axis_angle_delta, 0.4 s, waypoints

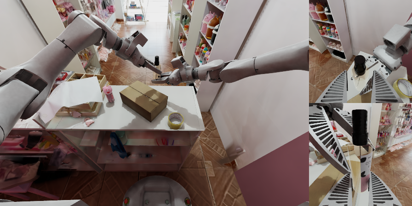R 678 19 165, 43 78 -46, 88 -48 0, 48. L 673 18 239, 31 -68 -67, -91 -42 1, 71. Base. Head 0 48. Camera 61 27 624, 67 0 -74, 1 -100 0

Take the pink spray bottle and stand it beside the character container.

right position: 0.0 0.0 0.0; rotation: 0.32 0.68 0.66 0.1; gripper: 3.7
left position: 0.2 -0.3 -0.3; gripper: 7.2
base: 0.0 0.0 0.0
head: 0.0 -0.1
